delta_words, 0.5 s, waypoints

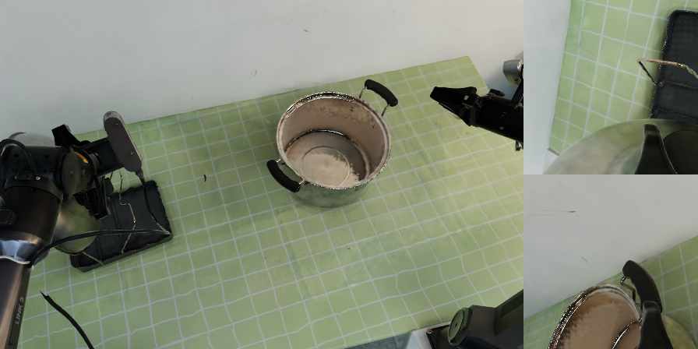R 342 639 488, -67 34 66, 62 75 23, 41. L -269 604 309, -13 89 44, 42 45 -79, 36. Camera 831, 0 89 45, 100 0 0

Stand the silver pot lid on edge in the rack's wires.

R right 0 tipaway 0 open 1 L left 9 down 57 away 1 tipnear 8 cw 2 tipright 3 close 36
